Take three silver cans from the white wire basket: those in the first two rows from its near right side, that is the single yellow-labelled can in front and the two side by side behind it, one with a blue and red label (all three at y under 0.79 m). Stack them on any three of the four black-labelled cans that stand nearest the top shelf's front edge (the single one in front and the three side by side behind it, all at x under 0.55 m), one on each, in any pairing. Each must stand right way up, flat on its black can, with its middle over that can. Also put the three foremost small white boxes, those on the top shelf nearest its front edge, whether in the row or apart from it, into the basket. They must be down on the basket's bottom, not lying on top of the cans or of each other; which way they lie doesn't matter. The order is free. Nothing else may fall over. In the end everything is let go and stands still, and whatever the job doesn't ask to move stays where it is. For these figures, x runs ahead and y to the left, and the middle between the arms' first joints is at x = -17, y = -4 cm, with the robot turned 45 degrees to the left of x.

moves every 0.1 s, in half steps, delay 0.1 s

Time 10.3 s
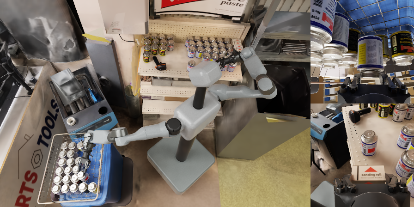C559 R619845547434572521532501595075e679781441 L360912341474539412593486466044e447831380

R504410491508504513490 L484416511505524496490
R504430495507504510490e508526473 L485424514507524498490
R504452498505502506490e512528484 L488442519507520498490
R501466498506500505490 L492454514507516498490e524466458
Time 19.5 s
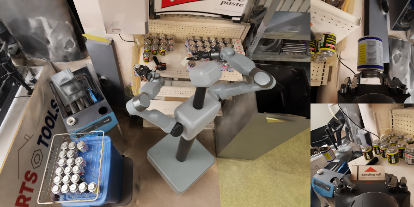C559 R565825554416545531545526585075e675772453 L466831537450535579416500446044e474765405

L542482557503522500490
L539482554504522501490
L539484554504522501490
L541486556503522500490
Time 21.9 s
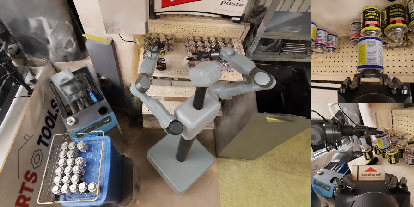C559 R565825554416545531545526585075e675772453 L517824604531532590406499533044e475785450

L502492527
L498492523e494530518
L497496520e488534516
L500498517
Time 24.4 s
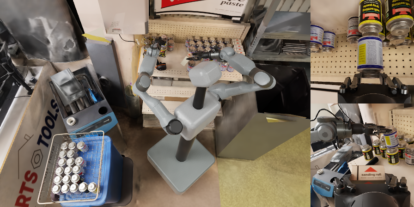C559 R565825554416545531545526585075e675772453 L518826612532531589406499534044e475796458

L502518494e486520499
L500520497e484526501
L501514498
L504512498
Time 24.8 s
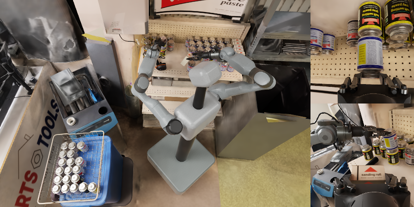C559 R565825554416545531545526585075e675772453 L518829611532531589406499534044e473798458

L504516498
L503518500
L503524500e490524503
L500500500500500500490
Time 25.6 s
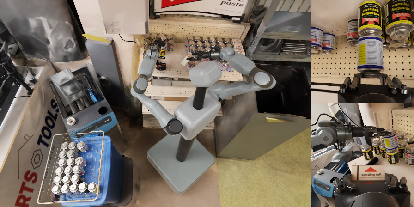C559 R565825554416545531545526585075e675772453 L518829612532530590406499534044e472801458

hold
L503502500500500503521
L503502500500500503521
L503504500500500500518
L503508500499502502505
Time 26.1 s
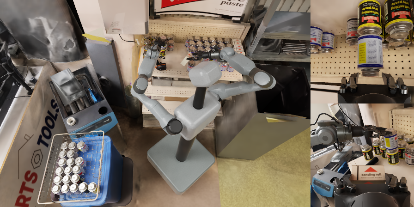C559 R565825554416545531545526585075e675772453 L518828612532530590406498534061e472801458

L501508498
L498506499
L497504500
L492496487
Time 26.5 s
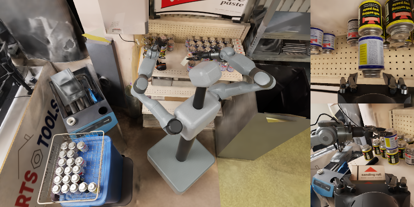C559 R565825554416545531545526585075e675772453 L518829612533530590406498535063e472801457

L489490474
L486484452
L489486434
L495488434
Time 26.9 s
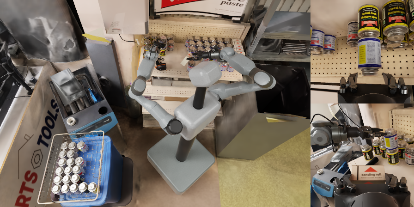C559 R565825554416545531545526585075e675772453 L515827605532531590406498534063e468799452

L500496433498506499500
L504502428498508499500
L499504432
L501508431500504500500
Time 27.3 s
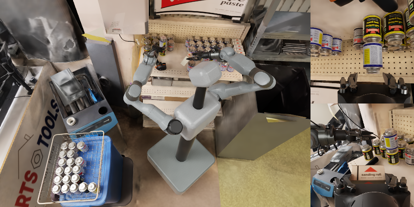C559 R565825554416545531545526585075e675772453 L514826591534531589407499536063e461797440

L504510428499506502500
L500510433
L501510431500506500500
L502512427500506500500
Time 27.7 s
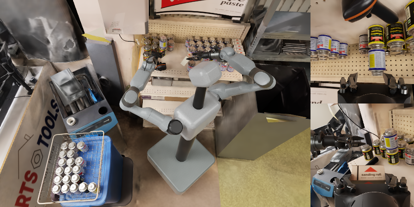C559 R565825554416545531545526585075e675772453 L513828577536531588408498539063e455797428

L500512433
R492502497499498502490 L505510434500504503500
R483504492498498503490 L504510428502506504500
R480506490496496502490 L501508431505504504500
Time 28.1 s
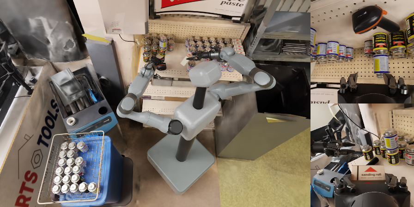C559 R565825554416544530545527585075e675772454 L512830563538532587409497541063e452798416

R460510477490492503490 L501510431506504505500
R440510470488488506490 L504512428505504506500
R435516467489486504490 L504510431505502506500
R435516467488486503490 L506508432510502507500
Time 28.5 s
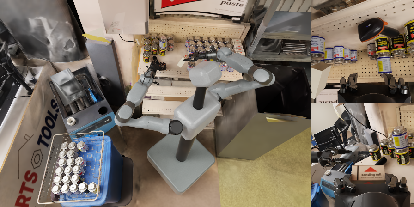C559 R555826549412543522538534586075e675770461 L512832548538529588410491542063e449801400

R431516466486484505490 L507510428511502508500
R435516467488486506490 L504510431510500507500
R437514468488486506490 L507508430511500508500
R432516464486484505490 L507508428514500511500
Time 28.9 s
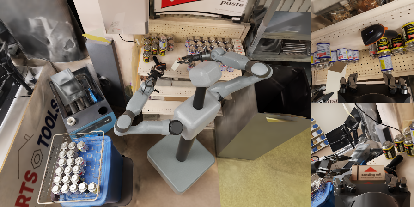C559 R542828543409541511529542586075e673768474 L511834534536524590411481541063e449806386

R435514467486486505490 L507508430513500510500
R440514470489488504490 L507508438511500508500
R446512472489488504490 L505506444511500508500
R454510475490490503490 L506506452510500507500
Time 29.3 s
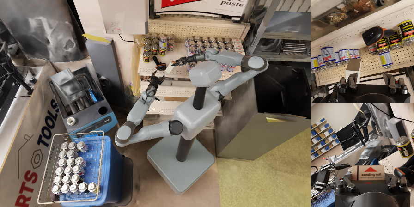C559 R532830538408538501521549585075e671768486 L512835523534519592412471538063e450813373

R462508481493492502490e495516556 L506504462509500504500
R471506486495494504490e501518546 L503502472506500502500
R476502485495494504490 L502504481
R481504488496496502490 L502504487502502501500
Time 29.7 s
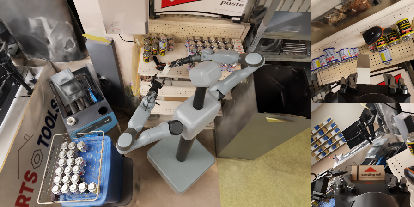C559 R524831535407536494516553583075e669770496 L512835515533515593413467536063e453818364

R483504492496496502490 L503502490
R486504492e501516528 L502502491502500501500
R486502492497496500490e505518526 L502502491
R486500489 L500502493502500501500
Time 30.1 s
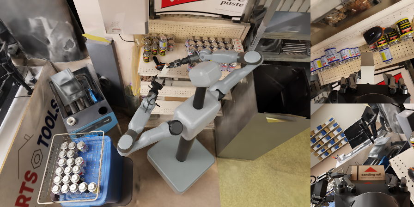C559 R521832533407535492514555582075e668771500 L512836514533514593413465536063e454820362

R489500494 L499502494
R492500494499498502490
R492500494e506516519
R495500496e506514515
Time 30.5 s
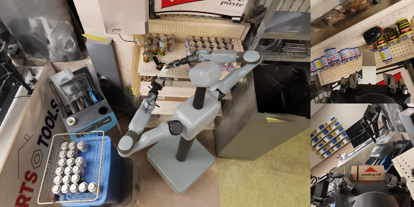C559 R520832533407535491513555582075e668772502 L512836513533513594414464535063e454820361

R496500495
hold
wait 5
L506500512
L509502524
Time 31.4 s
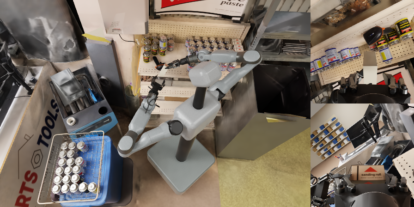C559 R519832532407535490512556582075e669773504 L512836513533513593414465536063e454820362

L511504536
L511504538
L509504532
L508502526
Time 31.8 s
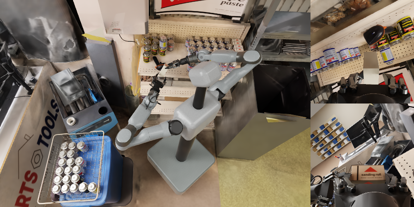C559 R519832532407535490512556582075e669773504 L515837520533514593414464536063e451815371

L505502524
L506500519
L504500518
L503498512
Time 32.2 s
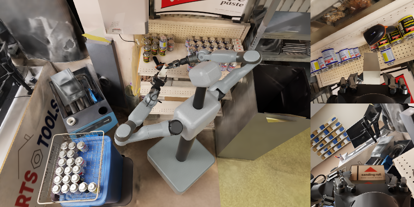C559 R519832532407535490512556582075e669773504 L516838524533514593414464536063e449813377

L502500511
L502500514
L502500517
L502498511
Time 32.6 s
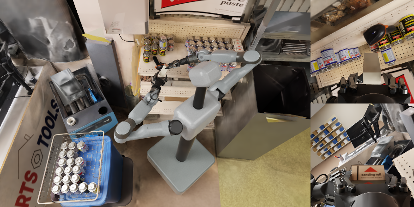C559 R519832532407535490512556582075e669773504 L517838526533514593414464536063e448812381

L501498506503500500460
L500498503503500500460
L499500502500500500460
L503500500500500500462
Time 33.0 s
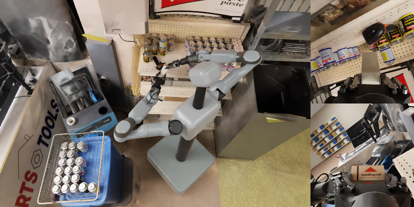C559 R519832532407535490512556582075e669773504 L517838527533512594413464535038e448812382

L503500500500500500462
L503500500500502500462
hold
hold
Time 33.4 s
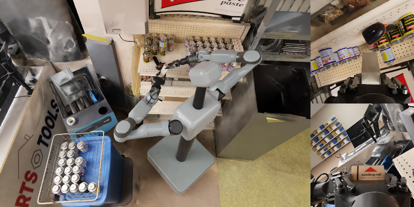C559 R519832532407535490512556582075e669773504 L517838527533512594414464535039e448812382

hold
hold
R500498500499500502516
R500498500499500502516
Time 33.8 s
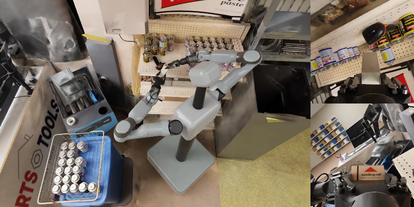C559 R519832532407535490512556582076e669773504 L517838527533512593414464536039e448812382

R500498500499500502513
R502502504 L493498502
R502502504 L493498502
L493498502
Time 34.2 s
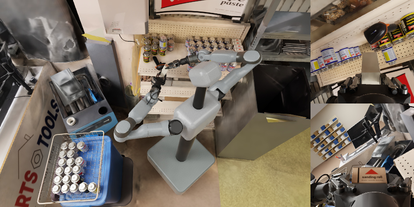C559 R519832532407534490512556582089e669774504 L518838527534513593414464537039e448812382

L496500502
R515496504
R529490504
R550486510504500495500 L480506497497498500490
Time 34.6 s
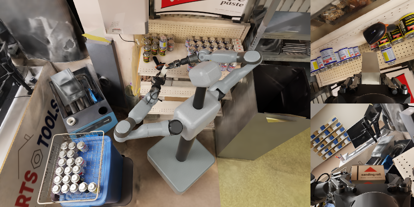C559 R521832532407534490512557581089e670774502 L517838527534512593414464536039e448812382

R565488516506500489500 L461512496
R563484522507500490500 L454512495500496500490
R561490526507500490500 L447510490494488498490
R565496526510500487500 L439512484487480498490
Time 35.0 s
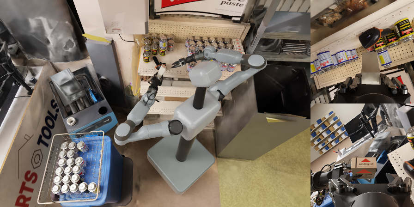C559 R533831534409541489514554583089e675774492 L510840526531514594413465534039e449814377

R567498527509502484475e490470440 L439504482486476499490
R567498527509502484475e477458438 L443504480486476499490
R569506531512502481483 L446502479484474498490
R567504530510500483500 L443500480484474498490
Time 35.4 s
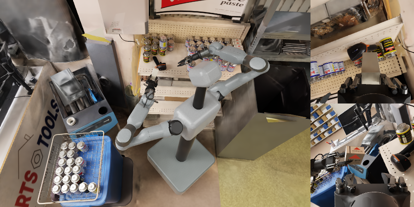C559 R548832539416553491520546586066e673769481 L494844522512527596406471520039e451815369

R565500526509500484500e465462456 L446498479484474501490
R565500526509500484500e450450453 L443500480483472500490
R572512531510502477500 L446498479483474500490
R569512531508502479500 L444498481484474501490
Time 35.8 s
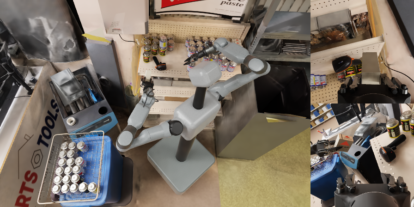C559 R560832543421562493523539589065e668763474 L483845518495539592404473506039e453813367

R567508527509500482500e455466474 L442498481484472501490
R565506526509500482500e443458472 L442500481483472500490
R571512528507502478500 L442498481484474498490
R568510526507500480500 L440498480484474498490
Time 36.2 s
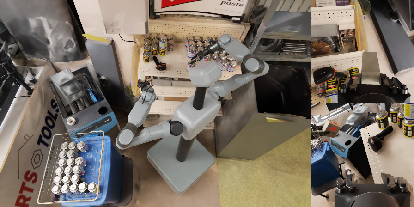C559 R575834549432573497527529592065e660758469 L469847512475552582404474487039e453807369

R565508526509500482500e464478488 L438498479483472500490e511446516
R565508526509500482500e461478488 L441498478486474499490e515440516
R571512525508500479500 L439502474486474499490
R566510525507500480500 L439508472485474496490
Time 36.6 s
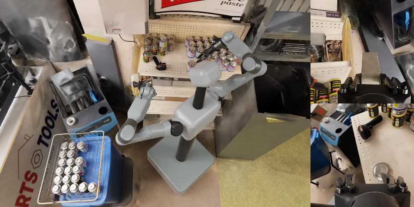C559 R589836554442581501529519594065e656755467 L457848507461562569408473472039e455799372

R565508523507498480500 L444508471487474498490
R565506523509498482500 L443510470487474498490e514462511
R568506523508498483500 L445512466488476496490e515462506
R570508523506498482500 L440510463490474497490
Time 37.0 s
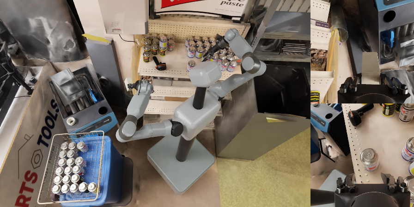C559 R601837558452587505530511595065e654754467 L447850501453568556413473460039e456794374

R565508523506498482500 L446512465491476496490
R563506522506498482500e508504503 L449514464492478494490
R569506521506498482500e512506504 L446516459492478494490e511480498
R560504520508496486500 L448518459491478496490e513476500
